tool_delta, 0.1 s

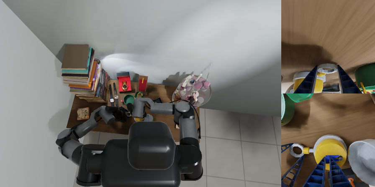R -5 1180 207, -1 100 0, 96 1 -28, 7. L -86 1222 231, 45 88 15, -31 0 95, 38. Camera 1239, 1 95 32, 100 -1 0

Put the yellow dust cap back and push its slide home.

R500507503499500500493 L500500500500500500488
